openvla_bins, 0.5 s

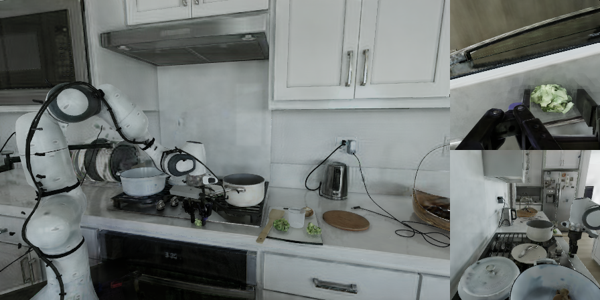R -115 308 1000, 3 99 14, -88 -4 48, 51. Camera 476, -1 -99 -16

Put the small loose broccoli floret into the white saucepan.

121 128 132 129 128 131 150
